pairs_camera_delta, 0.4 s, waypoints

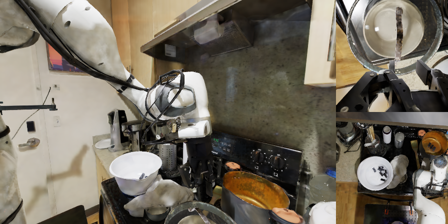R 101 232 385, 7 100 -6, 92 -4 40, 34. Camera 502, -1 -99 -13

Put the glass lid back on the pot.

position x=-5 y=+70 z=+12 rotation rx=+0.4 ry=+3.1 rz=-0.7 grip=-1
